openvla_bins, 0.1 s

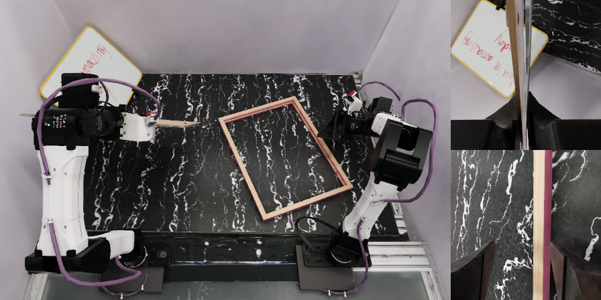R 366 -58 1081, -64 -14 76, 76 5 65, 61. L -295 -74 745, 8 -12 99, -7 99 12, 5. Camera 957, 0 -51 -86

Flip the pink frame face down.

124 128 111 139 126 113 229 128 128 128 128 128 128 0
